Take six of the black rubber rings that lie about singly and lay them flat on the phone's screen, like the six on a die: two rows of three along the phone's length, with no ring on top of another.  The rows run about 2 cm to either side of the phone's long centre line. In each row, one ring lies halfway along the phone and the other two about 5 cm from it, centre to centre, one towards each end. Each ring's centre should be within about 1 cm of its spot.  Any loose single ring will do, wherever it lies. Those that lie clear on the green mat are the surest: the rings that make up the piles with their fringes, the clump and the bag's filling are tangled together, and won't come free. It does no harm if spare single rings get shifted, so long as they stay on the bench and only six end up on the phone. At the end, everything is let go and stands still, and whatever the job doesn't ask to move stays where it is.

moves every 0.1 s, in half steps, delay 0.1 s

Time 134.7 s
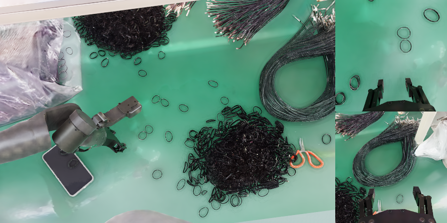C570 R616671307505559581600498496073e576663189 L468716310521596519566500425043e387622267

L566500529503500493500
L558500529503500493500
L540500518
L531504517504500497500
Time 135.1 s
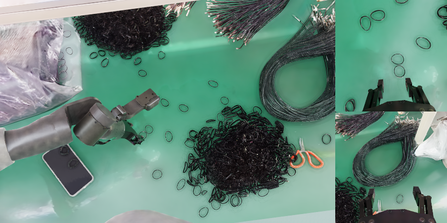C570 R616671307505559581600498496073e576663189 L479715315525594521566499425043e393631270

L529506515
L526508512502500498500
L522506508
L517506505502500500500e511500516
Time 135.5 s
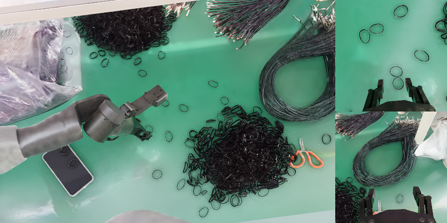C570 R616671307505559581600498496073e576663189 L484716318527594523566499425043e397634272

L513504504e507492515
L507508503
L505510503
L506512501
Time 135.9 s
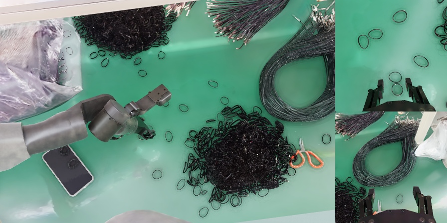C570 R616671307505559581600498496073e576663189 L486717319527593524566500425043e399634274

L506512501
L506512501
L506508499
L504504497e501492508
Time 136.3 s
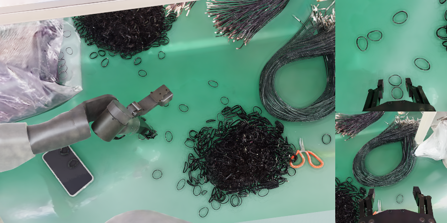C570 R616671307505559581600498496073e576663189 L487719319527593524566500425043e400635275

Le499490508
L496502501
hold
L498504498
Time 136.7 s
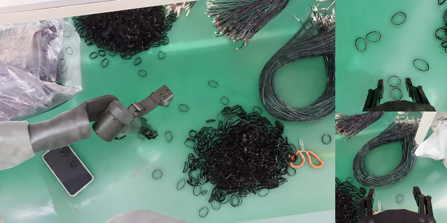C570 R616671307505559581600498496073e576663189 L487719319527593523566500425043e400634276

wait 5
L500506500500500500495
L500510500500500500495
L502512498
L504512497
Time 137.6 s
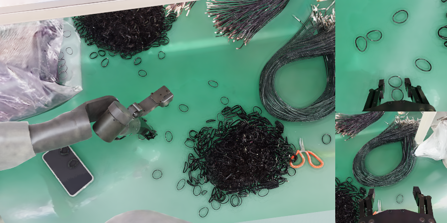C570 R616671307505559581600498496073e576663189 L487721319527593524566500425039e400634276

L504512497
L501508496
L501504496500500498494
L501506496500500498494
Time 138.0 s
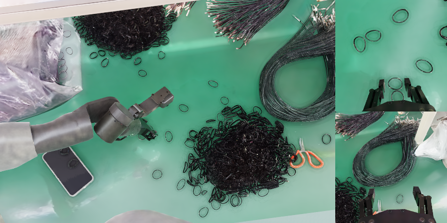C570 R616671307505559581600498496073e576663189 L488722320527593524566500425037e401635276

L499506494498502500478
L499504494498502500481
L501504492498500500488
L501504492498500500490
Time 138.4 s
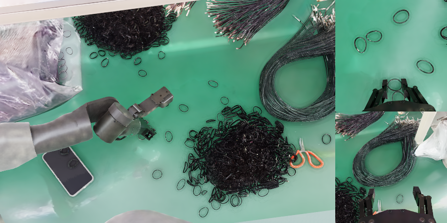C570 R616671307505559581600498496073e576663189 L487722320527593525566501425027e401635276

L501504494498500500490
L501504494498502500490
L501504494
L501504494
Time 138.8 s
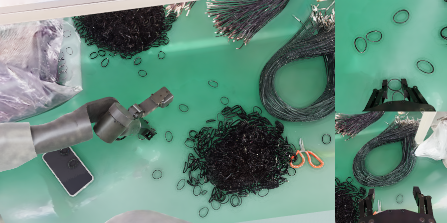C570 R616671307505559581600498496073e576663189 L487722320527593525566501425027e401635276

L501504494
L501504494
L501504494
L501504494
L501504494
L501504494
L494490489
L489478486
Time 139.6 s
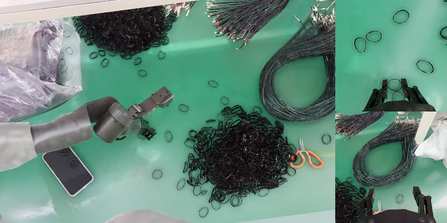C570 R616671307505559581600498496073e576663189 L487722319527593524566500424027e399634275

L472470478
L461470472
L451482464
L449488462
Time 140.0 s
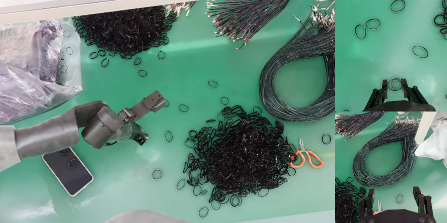C570 R616671307505559581600498496073e576663189 L480717313527593524566500424027e393627272

L446494458
L446496457
L448496456
L448496456
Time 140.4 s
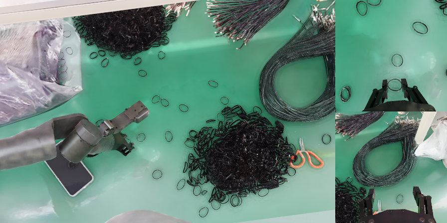C570 R616671307505559581600498496073e576663189 L469716305527593524566500425027e385617266

L448496456
L446496457
L446496457
L446498455
